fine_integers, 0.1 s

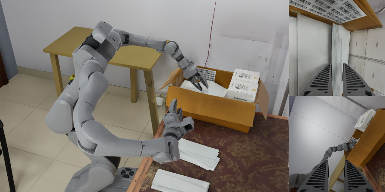R 394 -62 370, 0 100 0, 47 0 -88, 49. L 524 440 169, 68 -15 -72, 71 -12 70, 34. Base. Camera 476 -1348 1301, -15 81 -56, 98 19 0
39442,-6188,36968,-15337,-3837,-3875,4930,52405,44015,16917,18909,15759,6069,3394,0,0,0

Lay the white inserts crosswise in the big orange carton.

39443,-6210,36954,-15340,-3839,-3868,4970,50619,44486,16450,19340,16119,5651,3526,-7,3,-2
